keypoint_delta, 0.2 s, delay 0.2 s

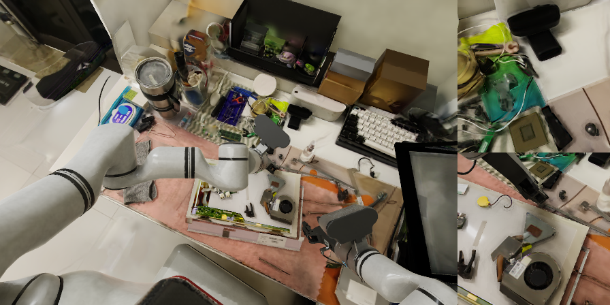R 226 671 77, -15 88 45, 95 0 31, 35. L 127 722 274, 37 87 34, 68 0 -73, 30. Camera 752, 0 92 38, 100 0 0

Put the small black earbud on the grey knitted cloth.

R509501497496499498505499500 L505504498497499509502499501
